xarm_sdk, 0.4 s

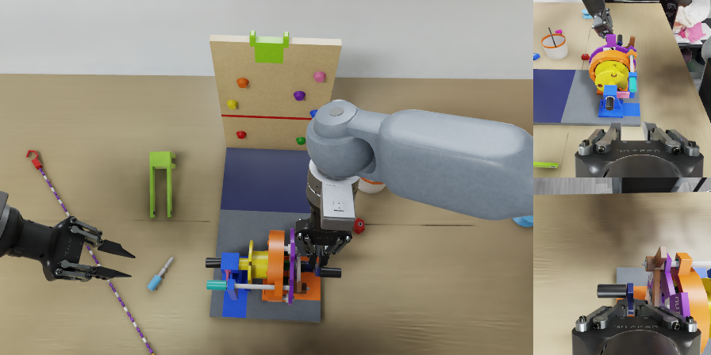R 364 -87 123, -34 4 -94, 6 100 2, 8. L 341 223 221, -5 -71 -71, -100 5 3, 30. Camera 152 1 913, 45 0 -90, 0 -100 0
right.set_servo_cartesian([363.8, -86.7, 122.8, 178.6, -20.2, 177.3])
right.set_gripper_position(63)
left.set_servo_cartesian([340.7, 223.5, 221.5, 177.8, -45.0, -91.1])
left.set_gripper_position(245)

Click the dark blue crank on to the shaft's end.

right.set_servo_cartesian([363.6, -83.4, 123.8, 178.2, -20.2, 177.5])
right.set_gripper_position(166)
left.set_servo_cartesian([381.9, 224.9, 189.1, 183.3, -49.2, -75.3])
left.set_gripper_position(490)
